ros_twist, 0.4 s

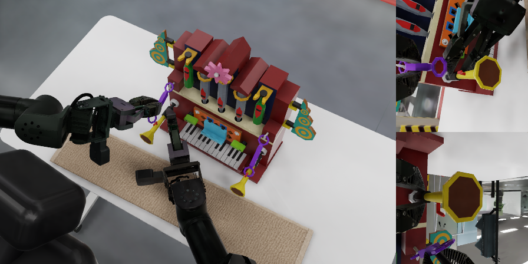R 552 93 99, 74 68 0, 0 0 100, 18. L 519 105 186, 81 -27 -52, 15 96 -25, 12. Camera 5 -327 1204, 42 25 -87, 51 -86 0

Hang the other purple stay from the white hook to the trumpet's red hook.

right_twist: {linear: {x: 0.000, y: 0.000, z: 0.004}, angular: {x: 0.02, y: 0.11, z: 0.00}}
right_gripper: {position: 0.005}
left_twist: {linear: {x: 0.003, y: -0.001, z: -0.003}, angular: {x: 0.02, y: -0.09, z: 0.02}}
left_gripper: {position: 0.000}
